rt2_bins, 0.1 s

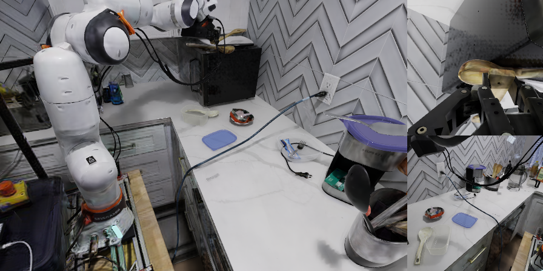R 642 392 394, 63 30 -72, -45 89 -2, 27. Camera 114 -558 577, 36 74 -57, 90 -44 -1

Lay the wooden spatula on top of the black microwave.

0 135 137 128 128 128 128 255
